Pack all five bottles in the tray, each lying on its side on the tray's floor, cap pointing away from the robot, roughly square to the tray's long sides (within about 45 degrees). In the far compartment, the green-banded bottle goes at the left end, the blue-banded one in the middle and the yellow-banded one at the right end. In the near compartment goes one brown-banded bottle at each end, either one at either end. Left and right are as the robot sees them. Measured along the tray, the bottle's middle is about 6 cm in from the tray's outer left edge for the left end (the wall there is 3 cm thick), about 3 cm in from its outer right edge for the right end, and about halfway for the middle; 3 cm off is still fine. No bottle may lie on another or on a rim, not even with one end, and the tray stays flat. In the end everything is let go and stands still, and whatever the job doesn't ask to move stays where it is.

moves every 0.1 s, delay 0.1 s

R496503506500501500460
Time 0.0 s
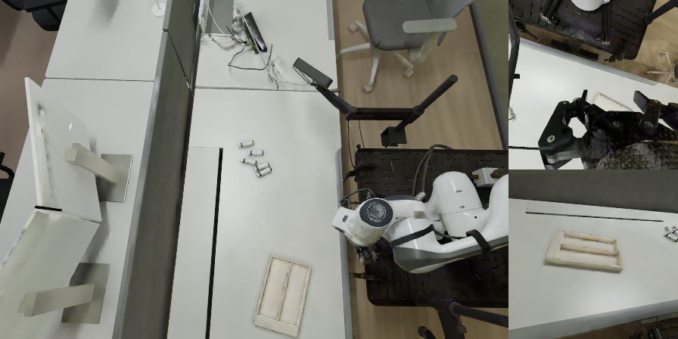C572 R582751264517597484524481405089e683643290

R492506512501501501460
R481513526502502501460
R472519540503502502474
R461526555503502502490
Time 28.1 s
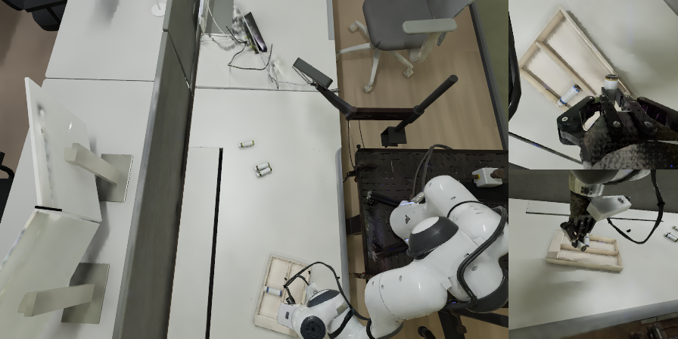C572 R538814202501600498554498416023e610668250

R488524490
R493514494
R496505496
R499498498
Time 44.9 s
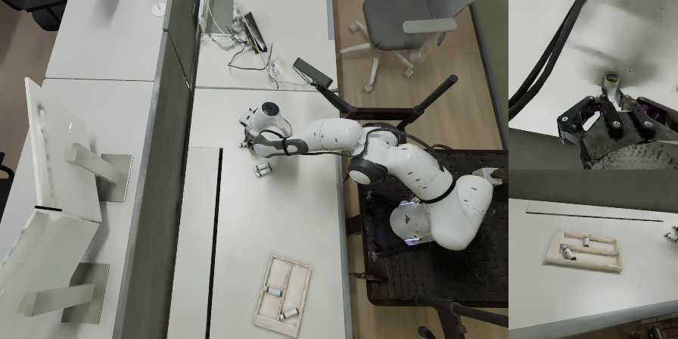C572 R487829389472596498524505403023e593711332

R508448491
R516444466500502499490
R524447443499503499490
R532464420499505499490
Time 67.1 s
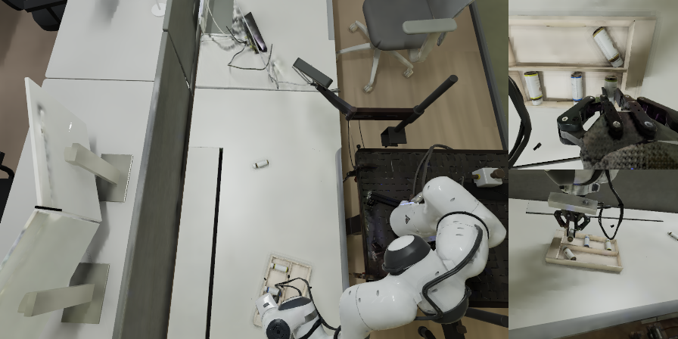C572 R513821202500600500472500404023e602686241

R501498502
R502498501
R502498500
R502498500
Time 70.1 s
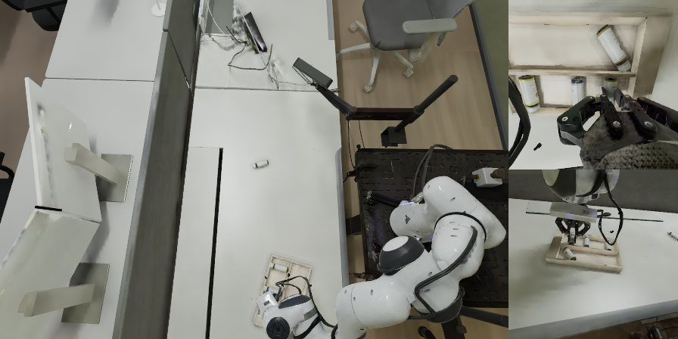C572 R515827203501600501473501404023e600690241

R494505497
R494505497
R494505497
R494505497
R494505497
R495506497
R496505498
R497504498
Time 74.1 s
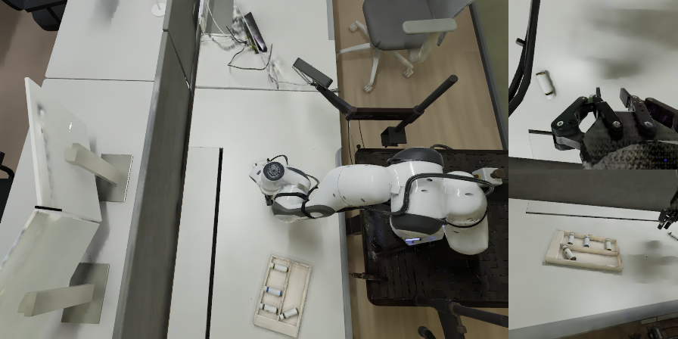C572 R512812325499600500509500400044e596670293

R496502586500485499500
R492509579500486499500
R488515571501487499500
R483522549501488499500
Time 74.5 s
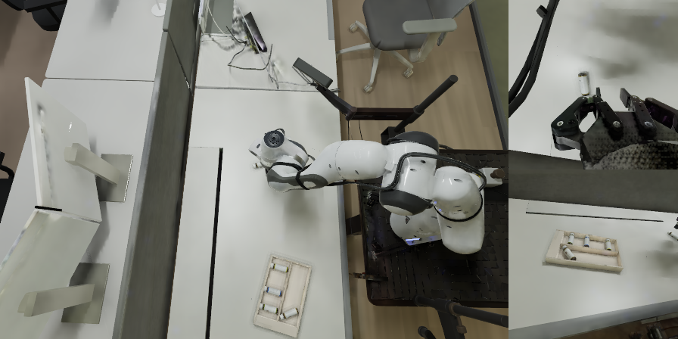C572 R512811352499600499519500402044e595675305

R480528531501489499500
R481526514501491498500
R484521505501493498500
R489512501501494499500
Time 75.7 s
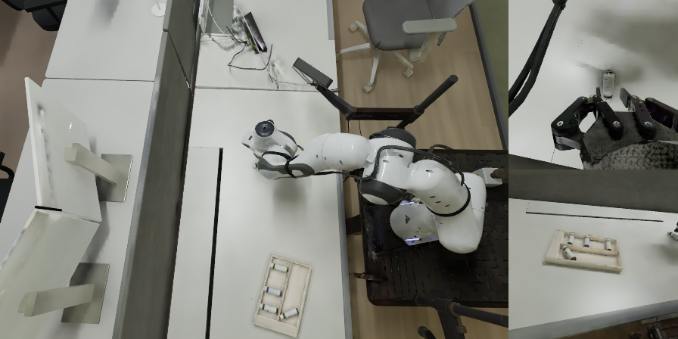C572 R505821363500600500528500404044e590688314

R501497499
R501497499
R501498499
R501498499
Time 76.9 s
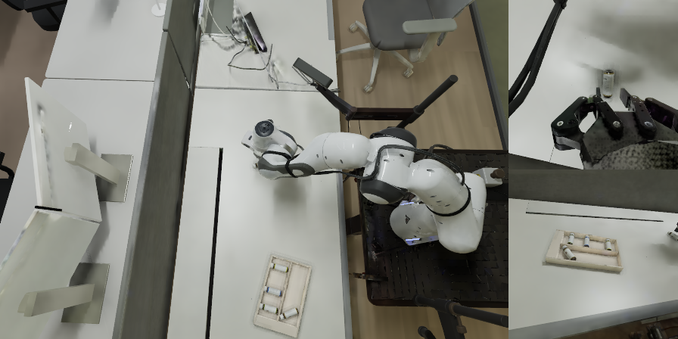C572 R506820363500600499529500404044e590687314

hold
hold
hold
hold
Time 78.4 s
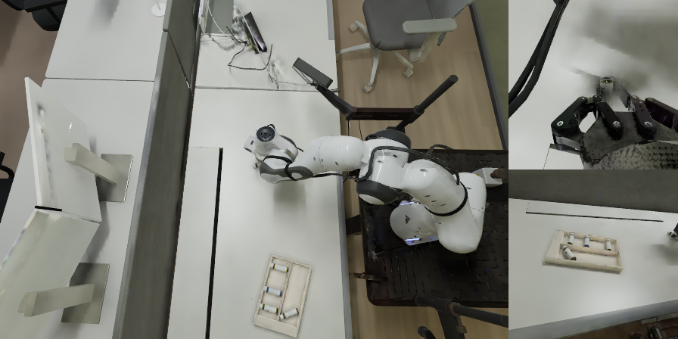C572 R508829362501600499530499405044e589691314

R492504505
R492504505
R492504505
R492504505
R493505505
R495506504
R497506503
R498505502
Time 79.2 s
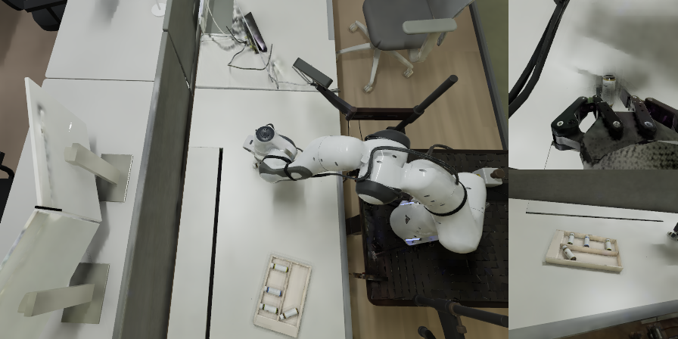C572 R507829362500600500530500405044e588692315

R499502501
hold
hold
R501498499
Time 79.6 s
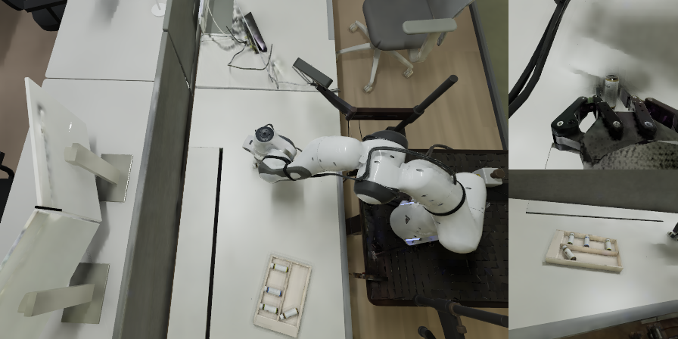C572 R506830363500600500530500405044e588694315

R501498499
R502498499
R502498499
R502498499
R501498499
R501498499
R501498498
R501498499
R502498499
R502498499
R502499499
R502499499
R502500499
R503500499
R503500499499500500460
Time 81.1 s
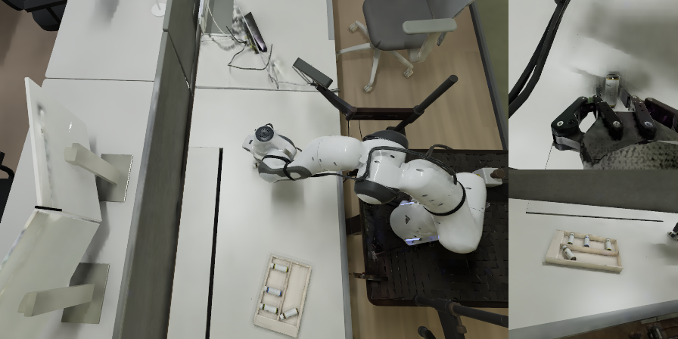C572 R506830363500600500530501405044e588693315

R502500499499500500460
R501499499499500500460
R500499499500500500475
R500499499500500500477
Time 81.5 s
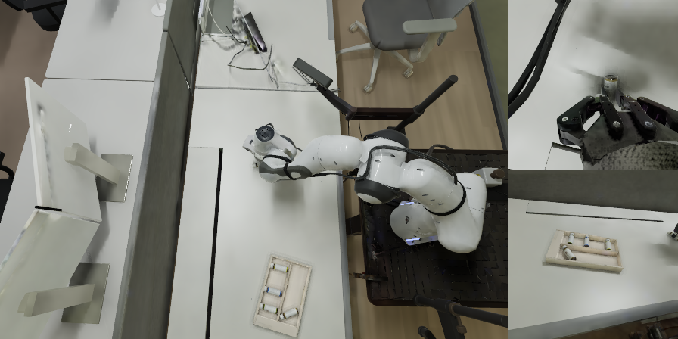C572 R507830363500600500530500405023e588693315

R499499499500500500477
R500492499500500500477
R501485499
R504467496
R507451493
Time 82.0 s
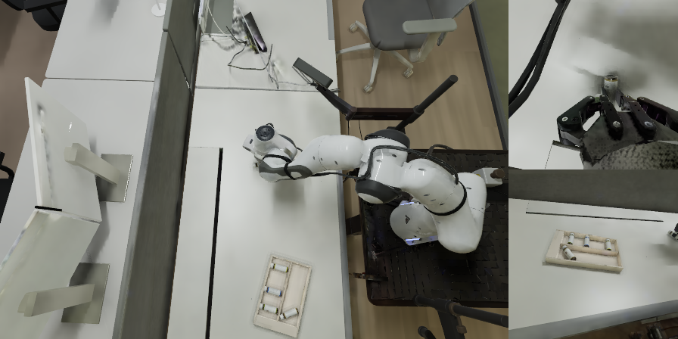C572 R506828363500600500530500405023e589691315

R516447471500499499490
R525449450501498499490
R533466429501497499490
R538482416502497499490
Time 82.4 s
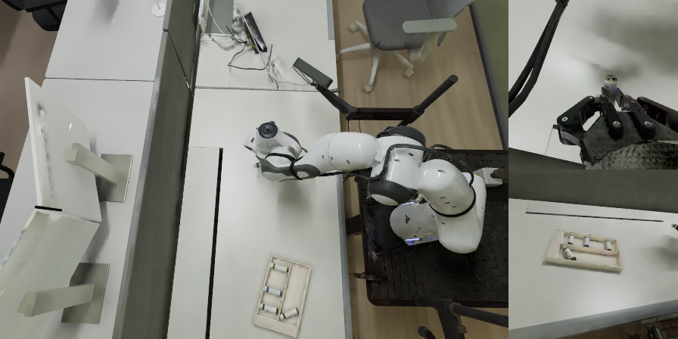C572 R509814355499600498532498405023e594679310

R538493413503498500490
R537499415503498500490
R535500418503498501490
R533498422503498501490
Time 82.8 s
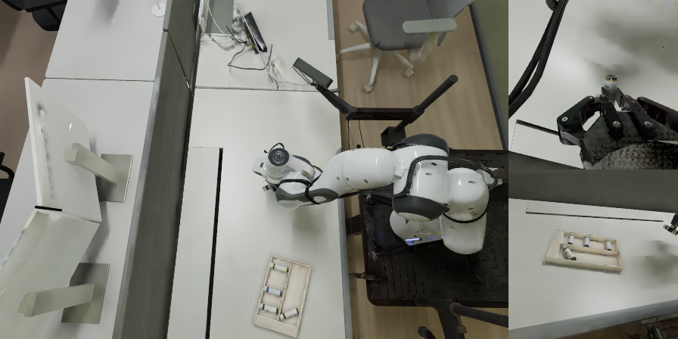C572 R519812327501600497538497408023e600667299

R531496423503498502490
R529494424503498502490
R528494423503497502490
R527494422503497502490
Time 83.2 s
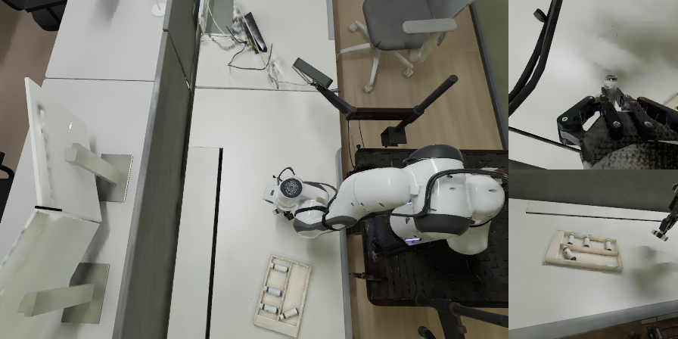C572 R530812301502600498543497410023e605661289

R526494422503498503490
R525494422502498503490
R524495422502498503490
R523495421502498503490
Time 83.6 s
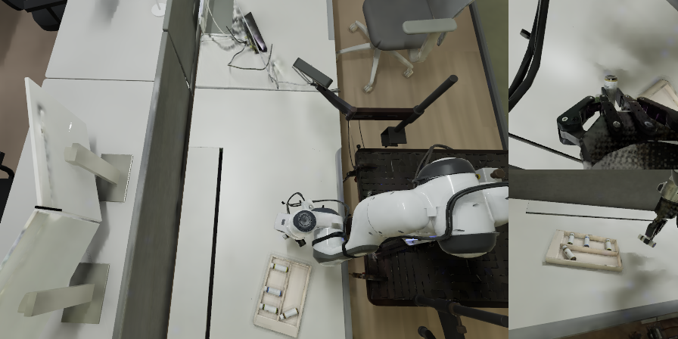C572 R540812276503600499549497413023e610657279

R521496422501498503490
R520496422501498504490
R511504430501499504490
R502511438501500504490
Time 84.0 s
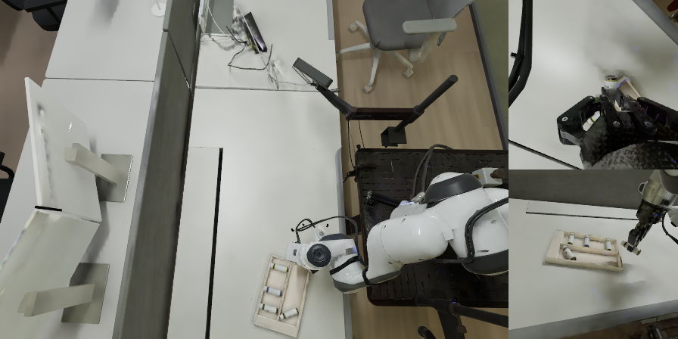C572 R549812251503600499554498416023e614655270

R490518457501500503490
R479526472
R472528486501502503490
R470527492501503503490
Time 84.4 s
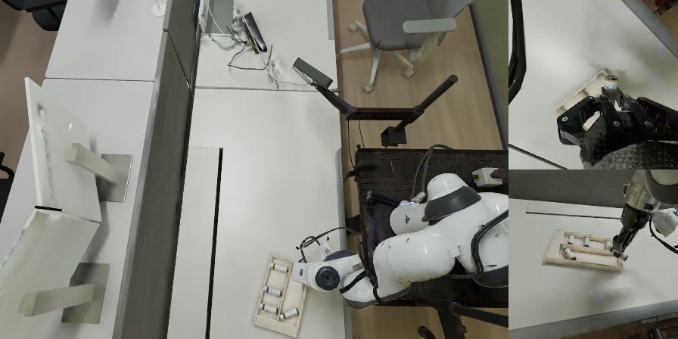C572 R552814237502600500556498417023e615657264

R475521494501503503490
R478514496500503503490
R481509497500503503490
R482506497500503503490
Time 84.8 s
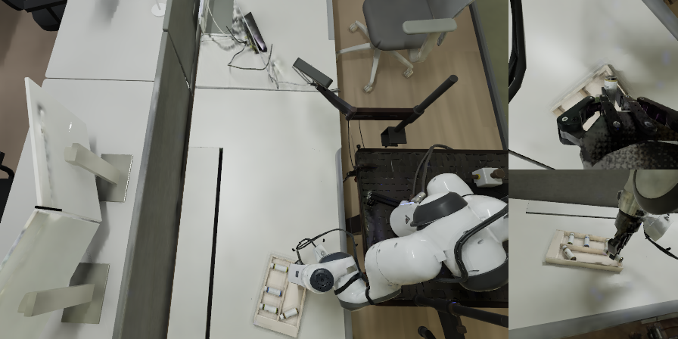C572 R550819236502600500557499418023e611661262

R483505497500503503490
R484505497500503503490
R486506498500503502490
R490506499
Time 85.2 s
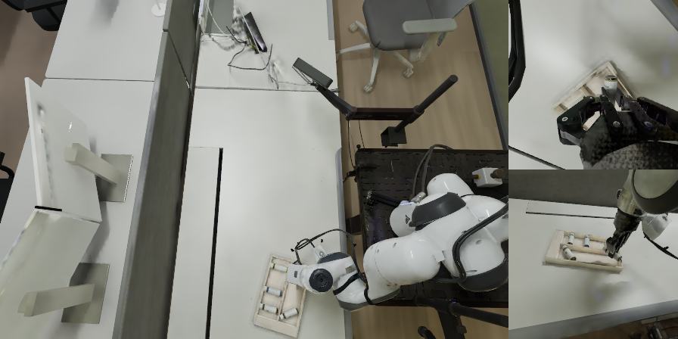C572 R547819236501600499556499417023e610661262

R495505500
R498502500
hold
R501498500
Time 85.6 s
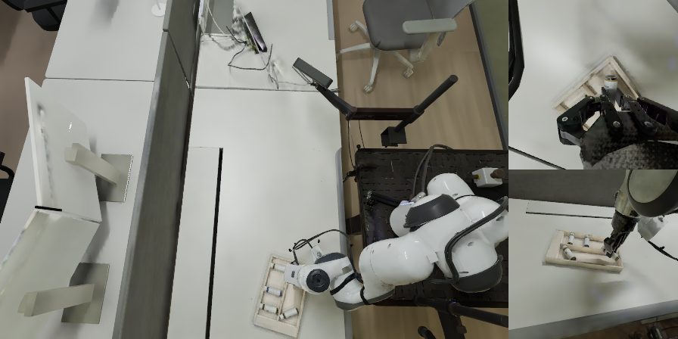C572 R545821235500600500554500416023e608663261

R501497501
R502497501
R502497501
R502497501
R502497501
R502497501
R502497500
R502497500
R502497500
R502498501
R503499501
R503499501
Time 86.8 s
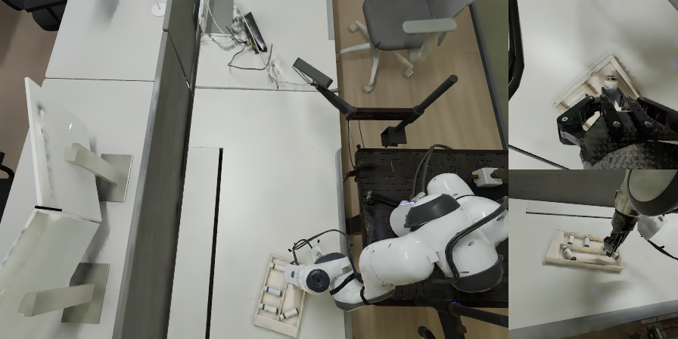C572 R545820235500600499554500416023e608663262

R503500501
hold
hold
hold
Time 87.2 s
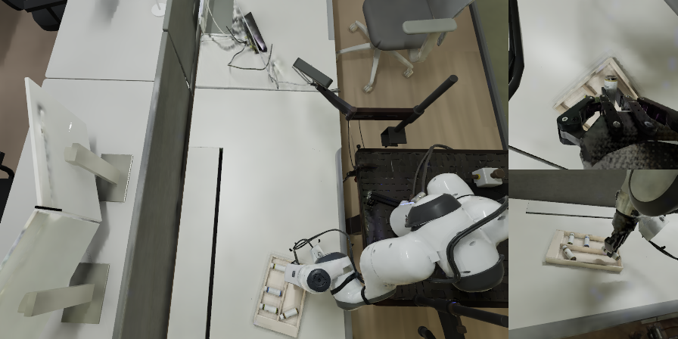C572 R545820236500600500554500416023e608663262

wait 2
R498511499
R498522498
R498527498
R497530497
R496527497500503500490
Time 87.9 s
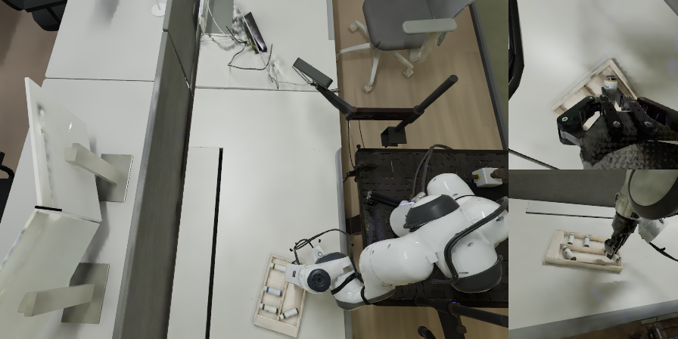C572 R547822236500600500554500416023e608664261

R495523497500507501490
R494516498500516501490
R495511499500524501490
R495508497499520501490
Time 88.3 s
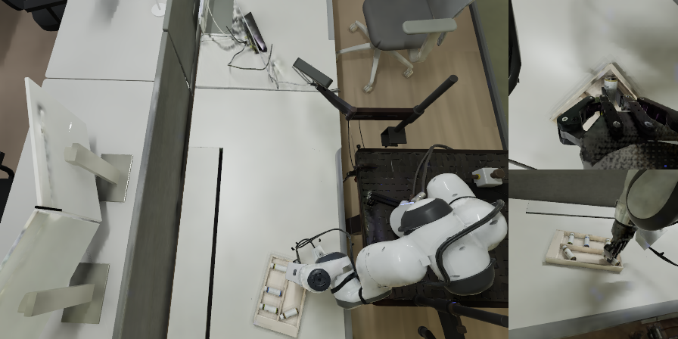C572 R548826237501600501547501412023e606666260

R496508496499513501490
R496508495499507500490
R496508496499505500490
R496508496498504500490
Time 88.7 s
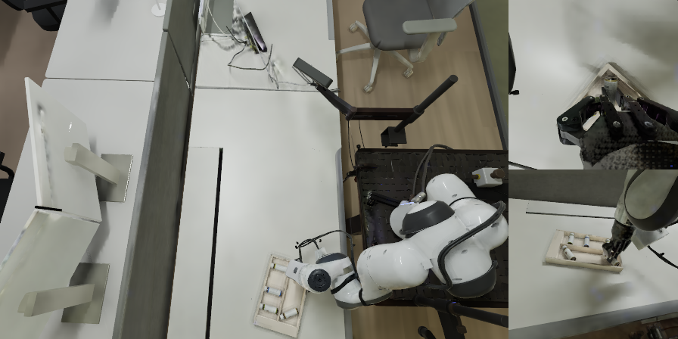C572 R547826237500600501537501407023e606666258

R496508496498503500490
R496508496
R496508496
R497506496
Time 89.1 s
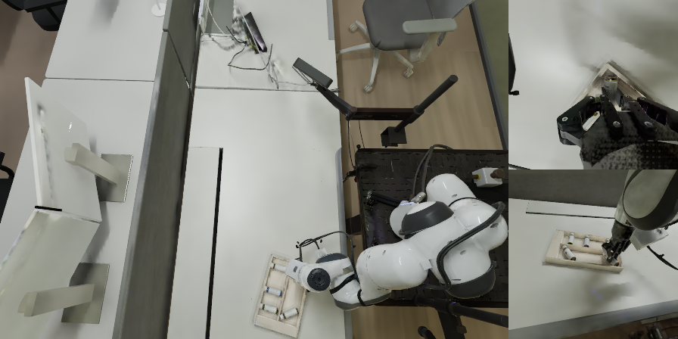C572 R547827237500600500534500406023e606667258

R498504498
R499501499
hold
R500498501
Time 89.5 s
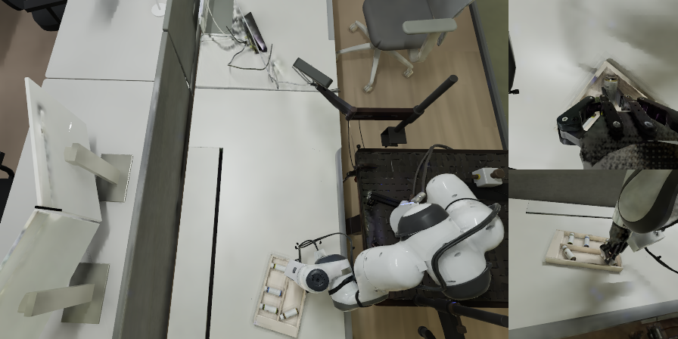C572 R546829236500600500534500406023e605669257

R500498501
R500498501
R500498501
R500498501
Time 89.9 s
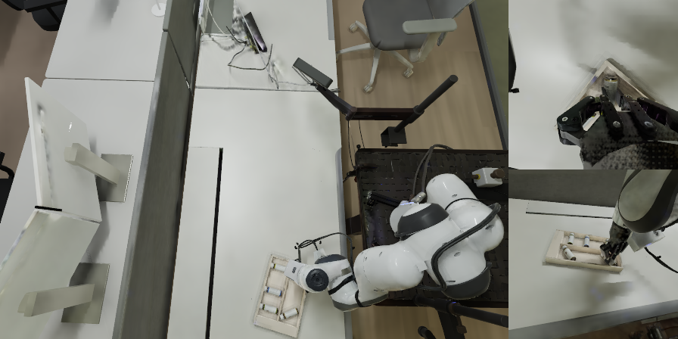C572 R546829236500600500535500406023e605669257

R501498501
R501498500
R501498500
R501498500
R501498500
R501498500
R501498500
R501498500
R501498500501500500522
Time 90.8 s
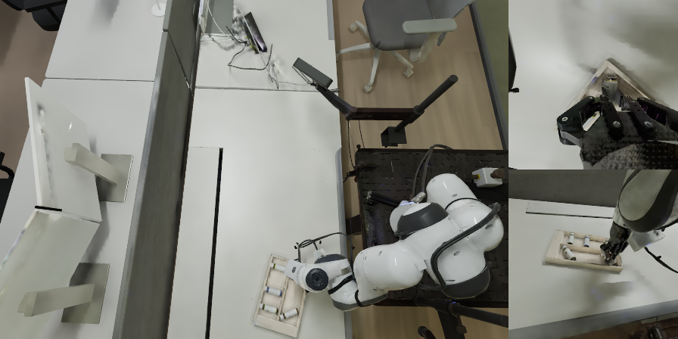C572 R546829236500600500535499406023e604669258

R501498501501500500522
R501499501501500500522
R502499501501500500513
R503492502
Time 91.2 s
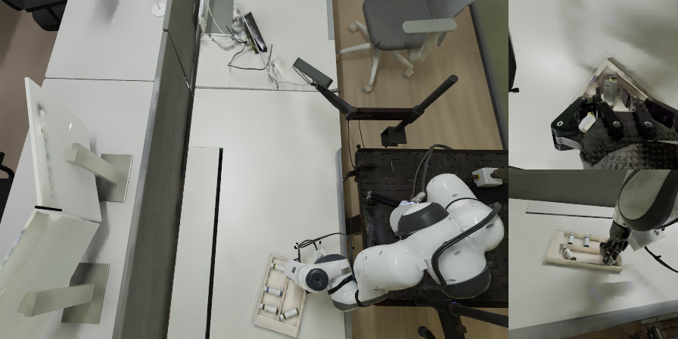C572 R546828236500600499535499406045e605668258

R504486502
R507467504
R509450505
R515431505
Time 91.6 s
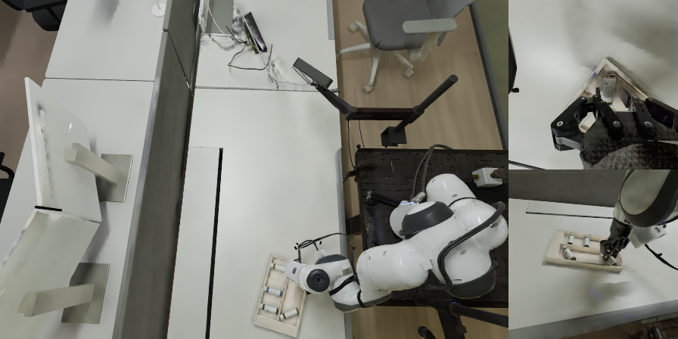C572 R546824235499600499535500406045e608665259

R520418505
R531424501
R539434497
R542460494
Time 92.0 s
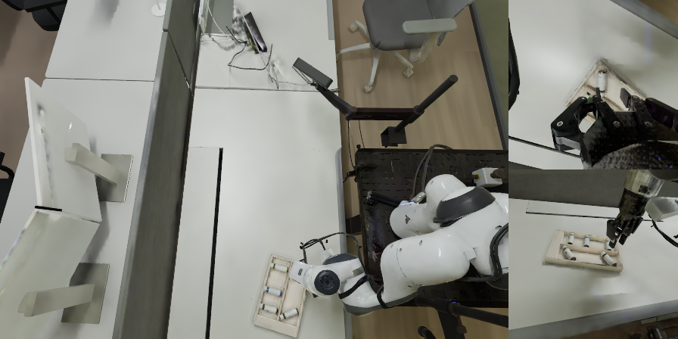C572 R550803234500600499536499407045e622653264

R540481492
R530496494
R520503497
R508503499
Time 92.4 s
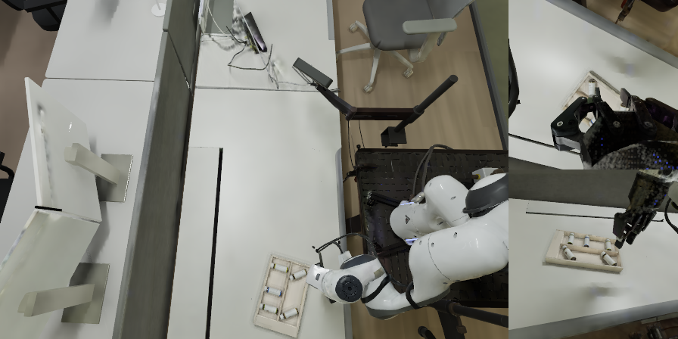C572 R562795231501600499536498407045e633646269

hold
R497500500
R496500500
R496500500
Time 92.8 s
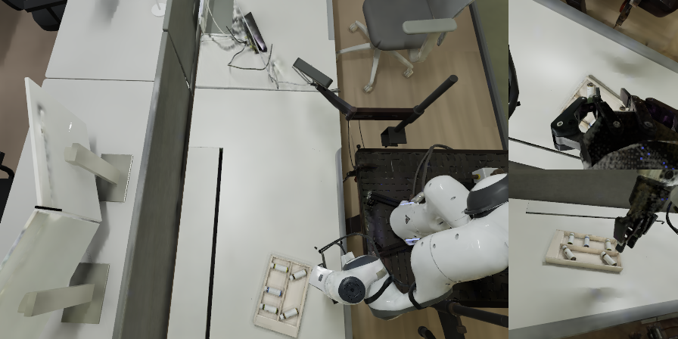C572 R564796231502600499536499407045e634646269

R496500500
R497500500
hold
hold
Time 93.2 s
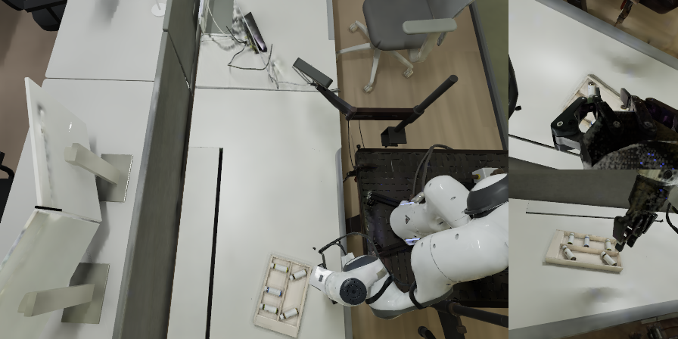C572 R563795231500600500535500406045e634646269

hold
hold
hold
hold
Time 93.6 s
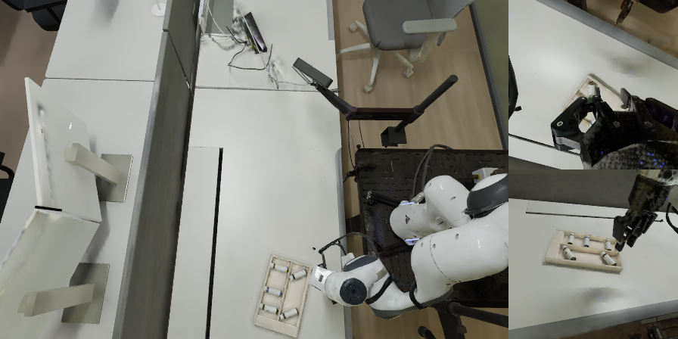C572 R563795231500600500535500406045e634646269

hold
hold
hold
hold
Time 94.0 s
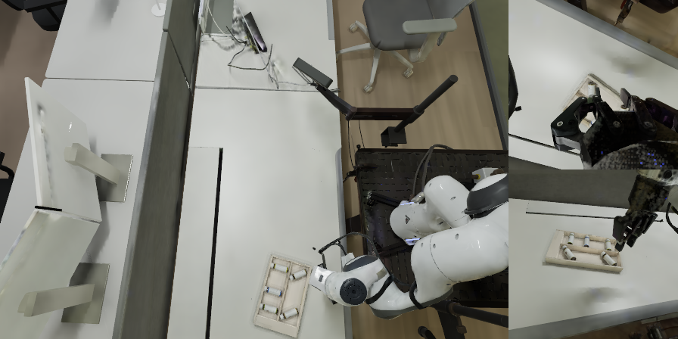C572 R563795231500600500535500406045e634646269

hold
hold
hold
hold
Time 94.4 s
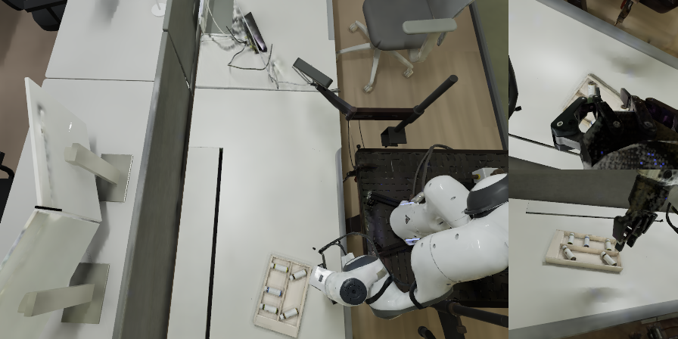C572 R563795231500600500535500406045e634646269

done
